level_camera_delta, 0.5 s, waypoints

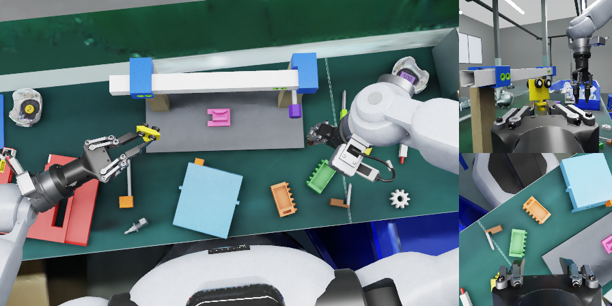R 192 1089 190, -17 99 -2, -87 -14 47, 59. L -161 1014 202, 89 -4 45, 45 -3 -89, 20. Camera 1273, 0 99 17, 100 0 0

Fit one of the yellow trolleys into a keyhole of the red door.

R423425460487519512501 L596507457489536513493
